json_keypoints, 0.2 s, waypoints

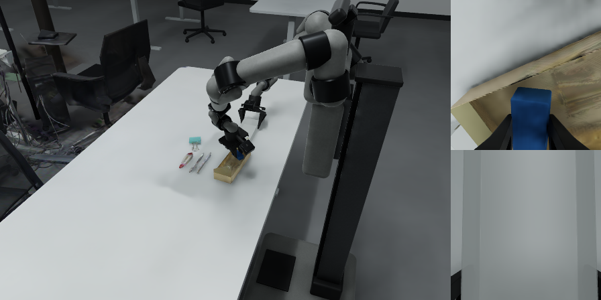R 312 -284 20, 0 50 -87, 100 -1 0, 75. L 293 -29 41, -15 -19 -97, 57 78 -25, 24. Camera -34 1058 870, 27 -77 -58, -95 -33 0
{"right": {"points": [311.6, -343.9, 123.5, 264.9, -283.4, 19.6, 359.4, -284.1, 19.7]}, "left": {"points": [311.3, -6.0, 157.7, 305.6, -11.8, 35.9, 280.0, -46.5, 46.8]}}

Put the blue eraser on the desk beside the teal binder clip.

{"right": {"points": [311.8, -345.6, 122.9, 267.6, -284.2, 19.8, 355.6, -284.5, 19.5]}, "left": {"points": [315.1, -1.5, 176.6, 308.2, -11.3, 55.9, 288.4, -38.5, 64.3]}}
